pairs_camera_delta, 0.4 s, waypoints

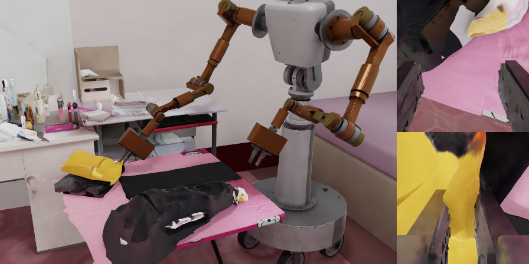R -368 139 2095, -65 76 9, 71 56 42, 9. L 239 125 1836, -49 86 11, 79 39 47, 31. Base. Camera 929, 0 -94 -34

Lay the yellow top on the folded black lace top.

R: position x=+0 y=+3 z=+1 rotation rx=-0.1 ry=+0.2 rz=+0.0 grip=-9 | L: rotation rx=-0.1 ry=+0.1 rz=+0.0 grip=+1 | base forward=+0 left=+0 turn_left=+0.0
